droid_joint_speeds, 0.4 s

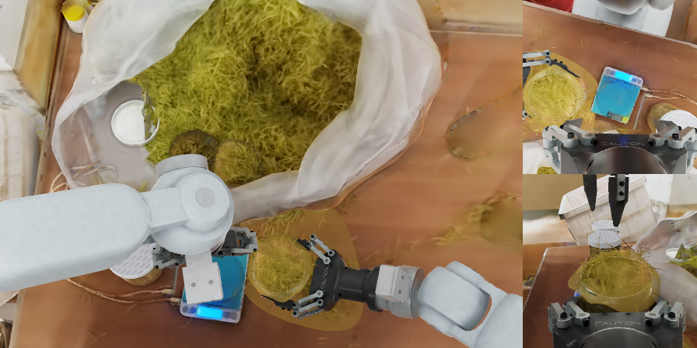R joints -138 -18 77 124 60 7 -24, 318 -23 117, 13 89 -44, 99 -15 1, 85. L joints 92 65 -79 -120 -38 -8 61, 313 70 202, 0 0 -100, -27 96 0, 101. Camera 133 -27 1250, 29 3 -96, 10 -100 0

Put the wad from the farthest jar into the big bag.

[-0.13, -0.55, 0.12, -0.15, 0.11, 0.05, 0.09, 0.27, 0.00, 0.00, 0.00, 0.00, 0.00, 0.00, 0.00, 0.00]
